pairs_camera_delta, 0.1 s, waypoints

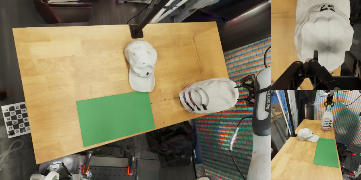R 470 14 824, -23 11 97, 21 98 -7, 50. Camera 886, 38 -12 -92

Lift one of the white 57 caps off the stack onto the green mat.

position x=+6 y=-7 z=-1 rotation rx=+1.3 ry=-1.0 rz=-1.0 grip=+1
